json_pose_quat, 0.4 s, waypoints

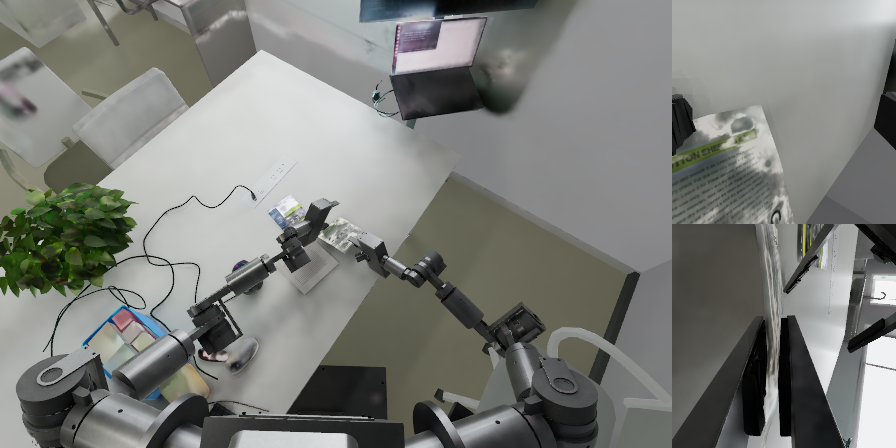R 597 -97 61, 62 65 -44, 30 32 90, 5. L 706 -14 54, 62 -46 -64, 52 -37 77, 95. Camera 38 -46 1321, 44 1 -90, 3 -100 1
{"right": {"position": [0.597, -0.097, 0.061], "rotation": [0.199, 0.316, 0.788, 0.490], "gripper": 0.005}, "left": {"position": [0.706, -0.014, 0.054], "rotation": [0.380, 0.806, 0.412, 0.190], "gripper": 0.095}}

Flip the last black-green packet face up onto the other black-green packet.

{"right": {"rotation": [0.199, 0.316, 0.787, 0.490], "gripper": 0.001}, "left": {"position": [0.710, -0.011, 0.060], "rotation": [0.379, 0.807, 0.412, 0.190], "gripper": 0.096}}
